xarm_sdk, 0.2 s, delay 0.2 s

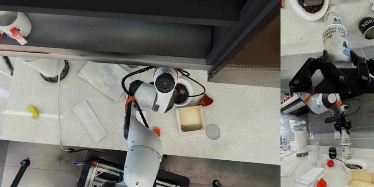R 628 -3 267, 49 0 -87, 0 100 0, 64. Camera 232 20 1462, 19 5 -98, 27 -96 0
arm.set_servo_cartesian([628.0, -3.2, 266.7, -179.8, 29.2, 179.9])
arm.set_gripper_position(614)

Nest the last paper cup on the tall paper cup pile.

arm.set_servo_cartesian([636.1, -4.7, 259.4, -179.8, 29.2, 179.4])
arm.set_gripper_position(619)
